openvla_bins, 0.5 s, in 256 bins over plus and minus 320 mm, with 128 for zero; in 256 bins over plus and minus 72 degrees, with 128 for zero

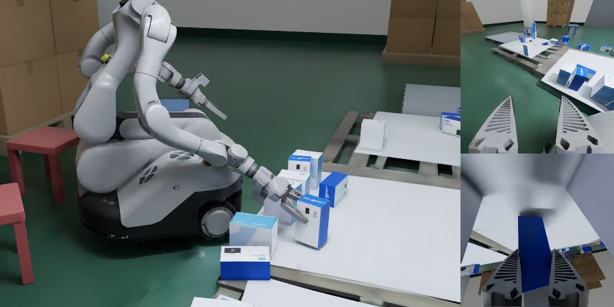R 282 215 1833, 80 59 -3, 38 -48 79, 84. L -45 -192 2396, 74 52 43, 28 35 -89, 119. Base. Camera 948, 0 -94 -34

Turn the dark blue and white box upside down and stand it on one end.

128 131 129 128 128 128 100 128 128 128 128 128 128 252 128 128 128
